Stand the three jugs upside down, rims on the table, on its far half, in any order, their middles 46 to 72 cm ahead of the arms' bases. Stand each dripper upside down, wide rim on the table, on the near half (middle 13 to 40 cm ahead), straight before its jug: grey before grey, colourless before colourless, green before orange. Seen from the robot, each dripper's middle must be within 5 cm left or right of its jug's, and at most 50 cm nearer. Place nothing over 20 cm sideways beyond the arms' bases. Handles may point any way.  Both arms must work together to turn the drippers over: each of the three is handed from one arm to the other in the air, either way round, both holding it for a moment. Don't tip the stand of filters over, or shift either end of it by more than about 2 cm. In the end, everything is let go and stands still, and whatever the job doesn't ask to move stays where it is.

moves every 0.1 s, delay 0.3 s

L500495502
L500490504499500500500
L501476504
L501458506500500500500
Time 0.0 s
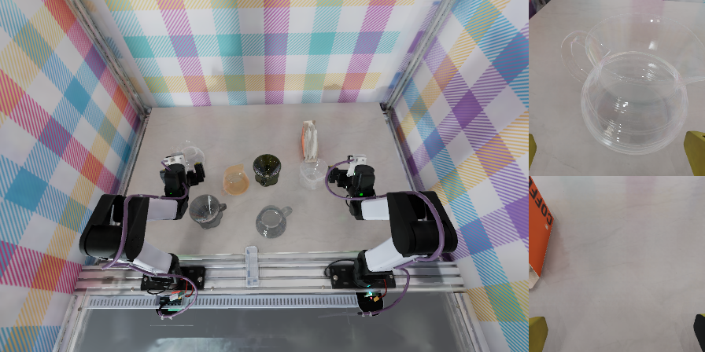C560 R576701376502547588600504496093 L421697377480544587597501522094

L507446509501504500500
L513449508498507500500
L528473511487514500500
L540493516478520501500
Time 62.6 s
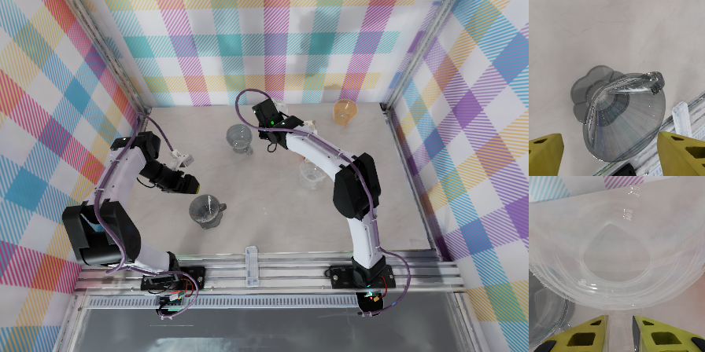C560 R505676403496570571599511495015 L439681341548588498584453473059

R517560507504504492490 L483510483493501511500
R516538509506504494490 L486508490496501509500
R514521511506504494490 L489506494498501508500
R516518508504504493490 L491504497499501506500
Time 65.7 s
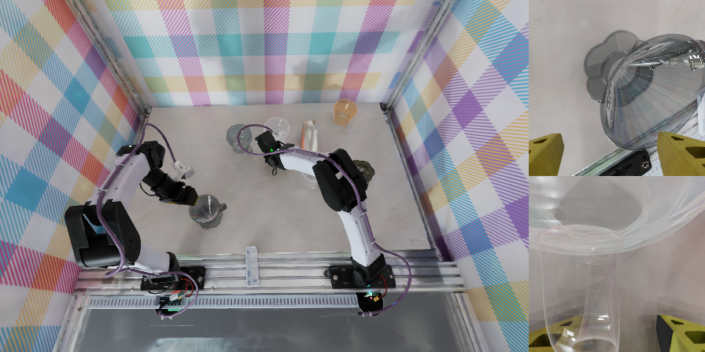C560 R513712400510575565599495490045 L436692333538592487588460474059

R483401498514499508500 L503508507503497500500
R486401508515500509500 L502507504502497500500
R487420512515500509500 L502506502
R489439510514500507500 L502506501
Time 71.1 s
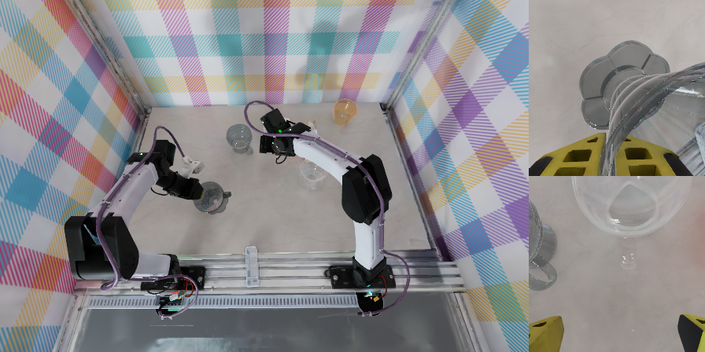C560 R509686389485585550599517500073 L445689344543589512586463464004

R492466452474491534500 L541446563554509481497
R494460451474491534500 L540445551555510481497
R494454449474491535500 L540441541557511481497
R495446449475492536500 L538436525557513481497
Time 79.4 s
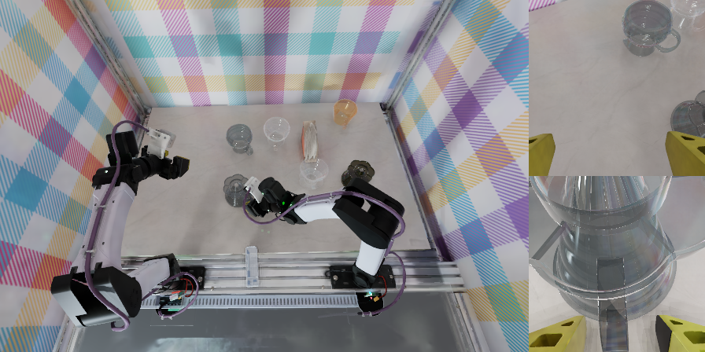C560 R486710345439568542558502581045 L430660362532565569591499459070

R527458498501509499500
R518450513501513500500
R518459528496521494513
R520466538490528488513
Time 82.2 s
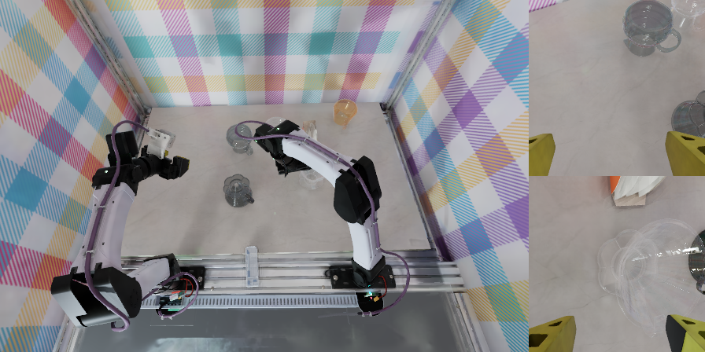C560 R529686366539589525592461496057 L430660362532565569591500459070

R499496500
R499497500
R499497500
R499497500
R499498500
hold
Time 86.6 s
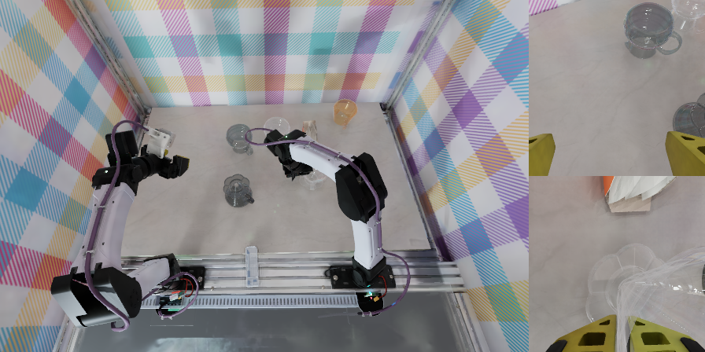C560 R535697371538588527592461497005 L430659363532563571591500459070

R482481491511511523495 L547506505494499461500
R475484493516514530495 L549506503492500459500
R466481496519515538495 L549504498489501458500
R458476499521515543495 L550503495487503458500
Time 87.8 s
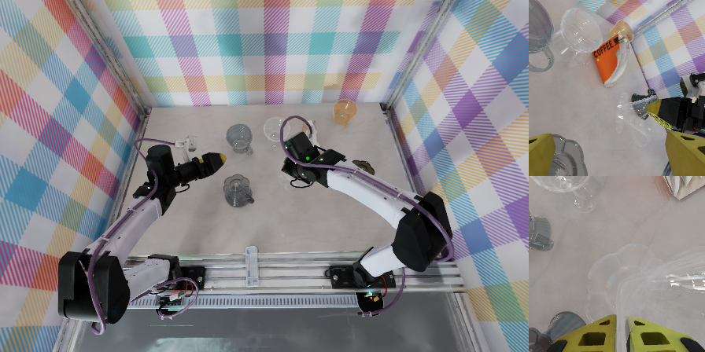C560 R519676361474578557581550469005 L467662359579526555548417472070

R474454488511498539495 L531506455471518475500
R479459492510498531495 L527507454471518478500
R481463498508498522495 L522502466476514483500
R485468502507498515495 L519496478481510487500
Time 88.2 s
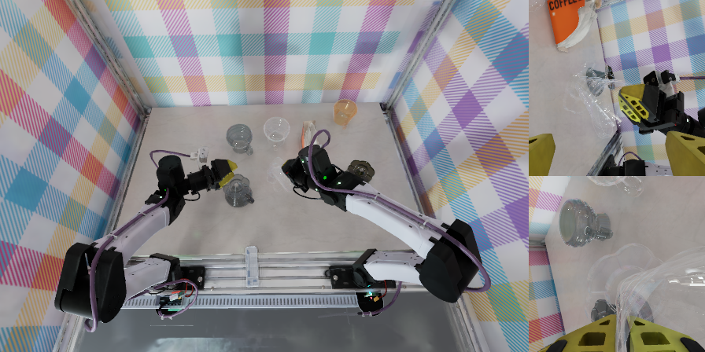C560 R515668355450558564554579471005 L479664348591514538520403489070

R486472502507498511495 L522493494488505491500
R487475502506498510495 L526497504492502494500
R488476502506497509495 L537501511494500496500
R488476502506498509495 L544498516497498497500
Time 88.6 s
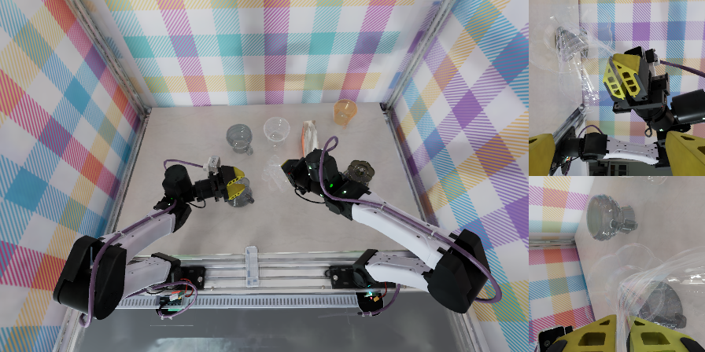C560 R514664355444550566544585472005 L485662341596506527506400503070

R489477502506497508495 L543499512498497497500
R489477502507498508495 L538502509498497498500
R490478502506498507495 L522508506497497499500
R490480501505497507495 L512511504496498500500
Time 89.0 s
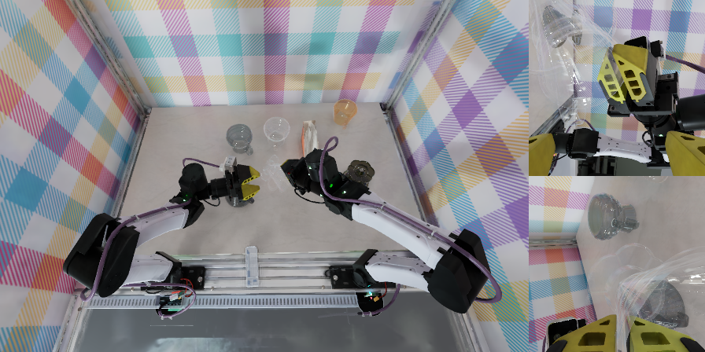C560 R513664355444550566543586472005 L499663341598505520503400508070

R486480498504495509495 L509509500496500500500
R485480497504494509495 L508508498497500500500
R484480497504494509495 L507507498497501501460
R484480497504494509495 L507507497497501501460
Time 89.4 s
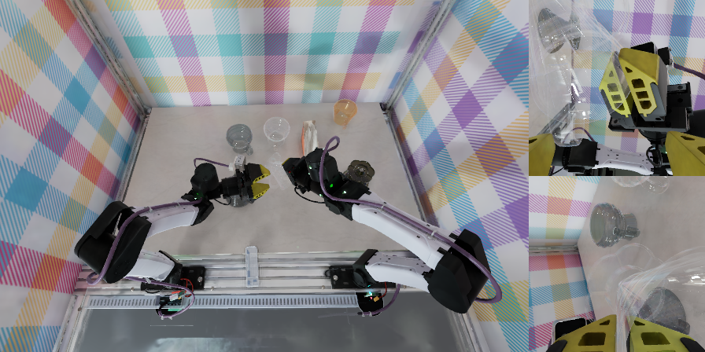C560 R515663356447549569544586473005 L503664343597505523503400509070

R483484495503493508495 L507504497498501500460
R483491495501492506495 L507500496499502499469
R482493494500492506495 L507498495500502498478
R481497492498491505495 L508496495501503498500
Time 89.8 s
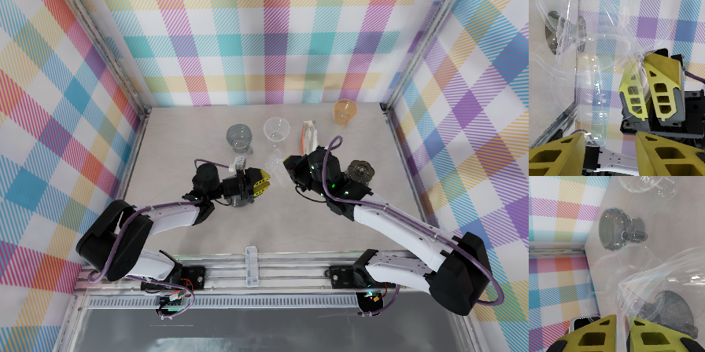C560 R515660357447545572541588475005 L503667344597508525505401512022

R482497492498491505495 L507497495501503498500
R482497492498491505495 L507497495501503498500
R482497492498491505495 L507497495501503498500
R482497492498491505495 L507497495501503498500
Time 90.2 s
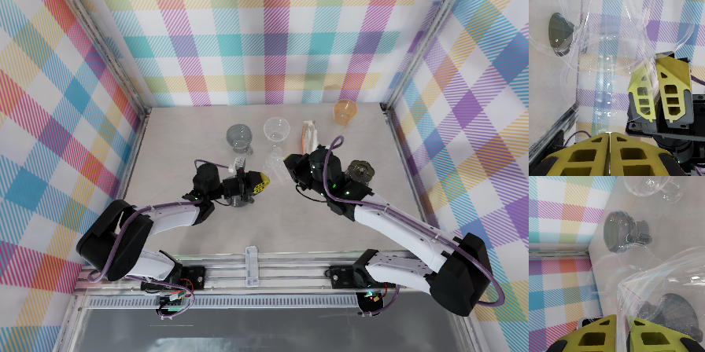C560 R515659357447544573540588476005 L503667344596508525505401513000

R482497492498491505495 L507497495501503498500
R481497492498491505495 L507497495501503498500
R482497492498491505495 L507497495501503498500
R482497492498491505495 L507497495501503498500
R482497492498491505495 L507497495501503498500
R482497492498491505495 L507497495501503498500
R482497492498491505495 L507497495501503498500
R482496492498491505495 L501502490499504499500
R482497492498491505495 L494507485497506500500
R482497492498491505495 L477506481497506500500
R482497493498492505495 L461505478497506500500
R487497496499495504495 L459502481498503500500
R497498504 L465503486498502500500
R503499507502503499495 L482507488497503501540
R505498507502503499495 L492511491496503502540
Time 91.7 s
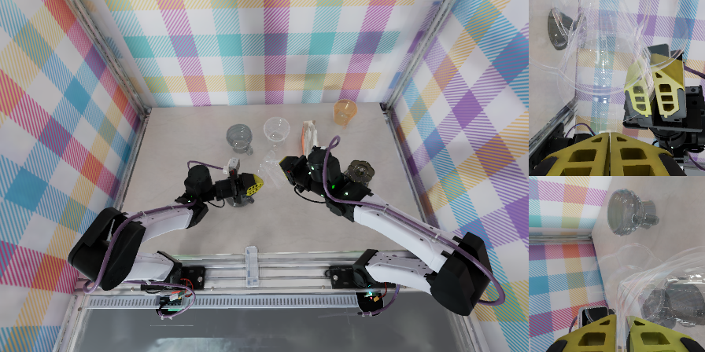C560 R510659353437543565538590478005 L494664342597505524503401511000

R505497506502503499495 L498513491495503502540
R505498505502503499495 L498513492496502502535
R504498504501502499495 L498513493496502502528
R504499504501502499495 L498513493496502502511
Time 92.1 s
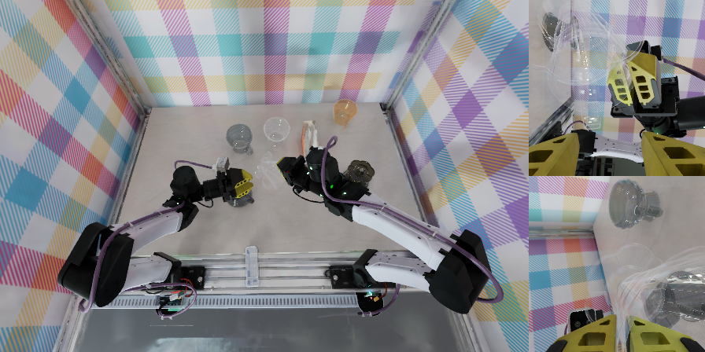C560 R509659354437542565537590478005 L490662341597503524501400508043

R503499503 L498513493496502502500
R503501503 L498513493496502502500
R502501502 L498512494496501502500
R502501501 L498509496497501502500
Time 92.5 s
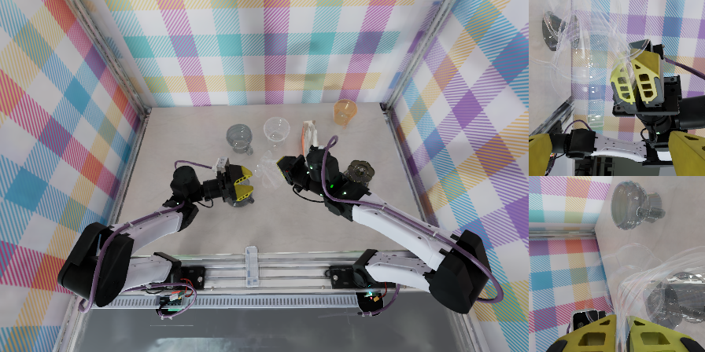C560 R509658354437542566537590478005 L490662340597504523502400509074

L499504498
hold
hold
hold
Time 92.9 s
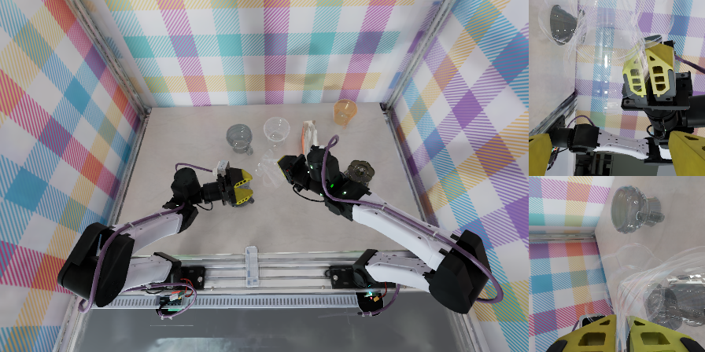C560 R510658355438542567537590478005 L490665339597506522503401512074

hold
hold
hold
L503495504502498499500
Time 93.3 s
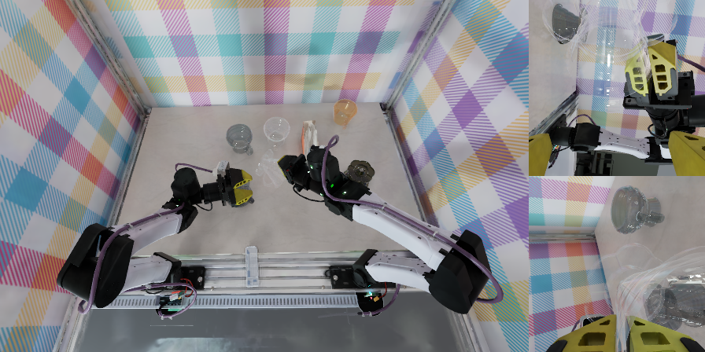C560 R510658355438542567537590478005 L490665339597507522504401512074

L507490508503497498500
L516489512503497498500
L525488518503495498500
L536489519502496498500
L542489519502495498500
L535493515501496498500
L527496512501496498500
L515496511500496498500
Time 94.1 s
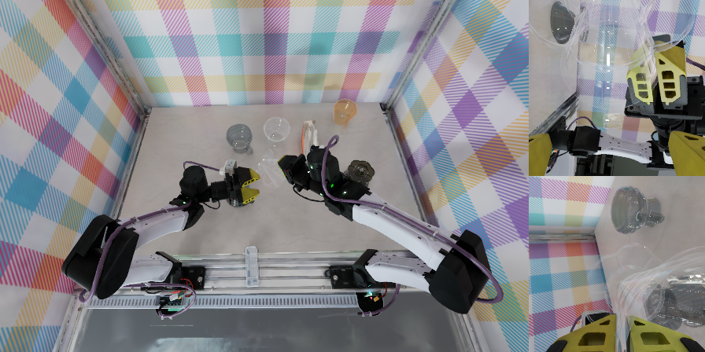C560 R510658355438542567537590478005 L499666340598508520506401513074

L510495509500497497500
L507491509501497497500
L507490509501497497500
L507490508501497497500
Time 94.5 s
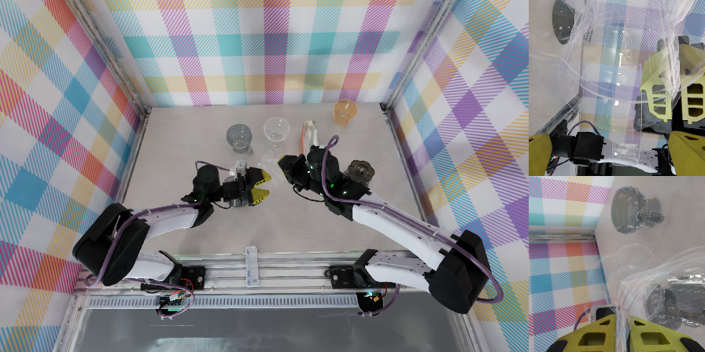C560 R510658355438542567537590478005 L503668340597510521508401514074

L507490508501498497500
L507490508501498497460
L507490508501498497460
L506492507501498497460
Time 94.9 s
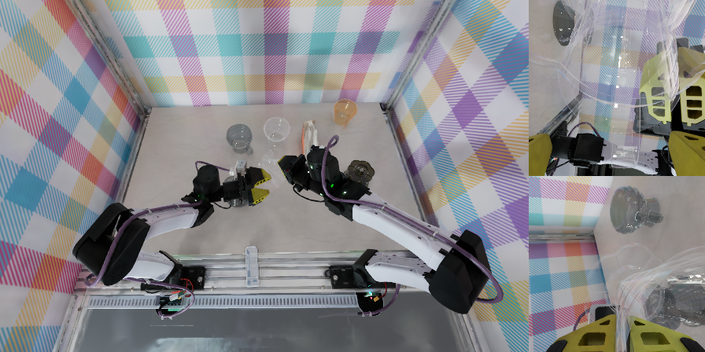C560 R510658355438542567537590478005 L503668341597510521508401514074

L504494504501498497465
L502497502501499498475
L501497501501499499488
L500497501501499499488
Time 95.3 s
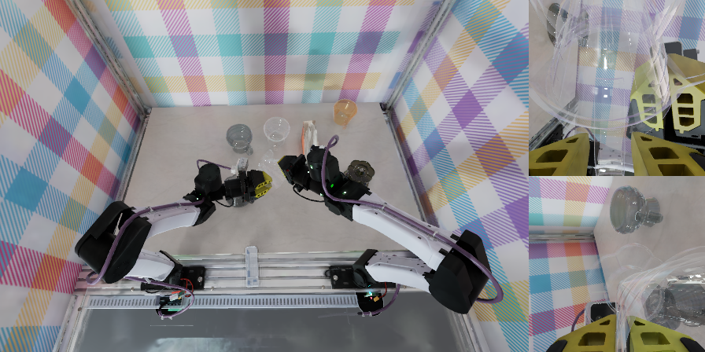C560 R510658355438542567538590478005 L505666342597509522506401514019

L500497501501499499488
L500497501
L500497501
L500497501
L500497501
L500497501
L500497501
L500498501
L500497501
R500501500500501500540 L500498501
R500501500500501500540 L500498501
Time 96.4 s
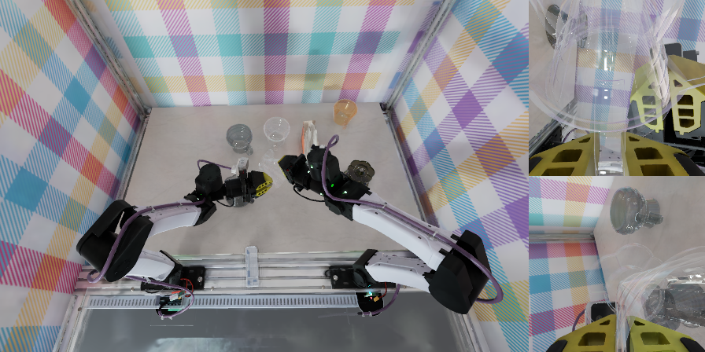C560 R510658355438542567538590478005 L505666343597508523505401514013

R503504497499501498529
R507507493497500497500 L499504497
R517501483497500496500 L500506497499503502490
R527496473497500496500 L500506498499502503490
R536493471500501494500 L503508501500500505490
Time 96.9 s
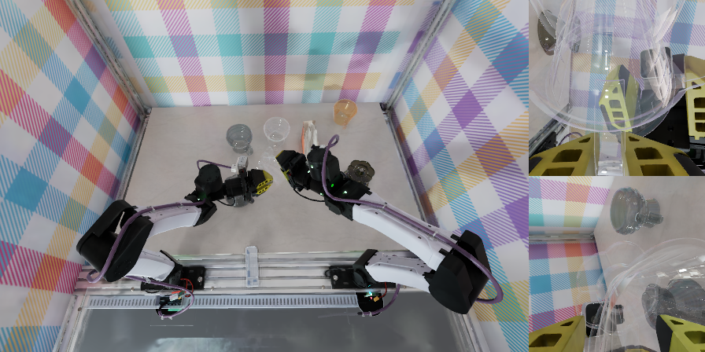C560 R510658355438542567538590478046 L505664344597506526502401513013

R540500475501501490500 L506510503501498507490
R552518488503503479500 L510518507503494512490
R564533500505505469500 L514526508505491517490
R580539502507506459523 L516537507507490524490
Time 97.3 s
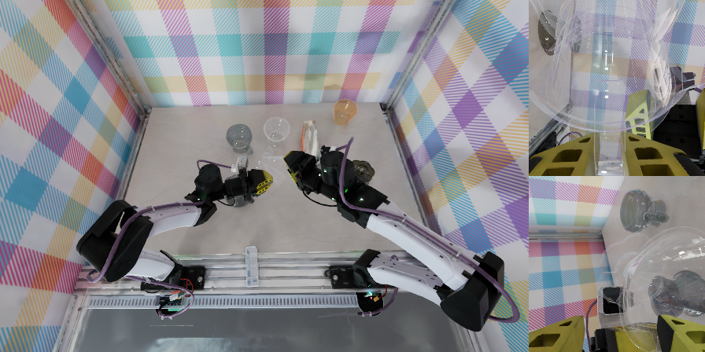C560 R518648348438537569534592482046 L506665344596506526503401512013

R589541499507506452523 L515547506508489530490
R592539488505505448512 L511553503510489535490
R590540480502503446500 L507556500512490539490
R585543470496502445500 L500556496515492542490
